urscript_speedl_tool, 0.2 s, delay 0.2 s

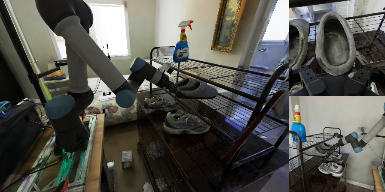R 189 268 600, 81 57 14, 13 6 -99, 78. Camera 474, -1 44 90, 100 3 0

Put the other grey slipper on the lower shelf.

speedl(in_tool([-0.001, 0.007, 0.007, 0.02, 0.02, -0.05]), a=5)
rq_move(138)
